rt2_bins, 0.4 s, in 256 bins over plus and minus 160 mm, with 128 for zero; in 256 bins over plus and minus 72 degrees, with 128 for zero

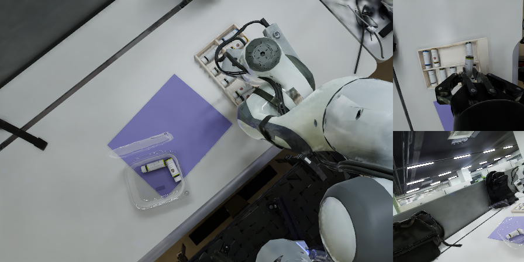R 453 -314 90, 3 -21 -98, -98 16 -7, 22. Camera 361 1 1001, 9 -8 -99, -66 -75 0

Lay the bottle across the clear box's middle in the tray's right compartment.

0 133 105 110 127 130 136 254
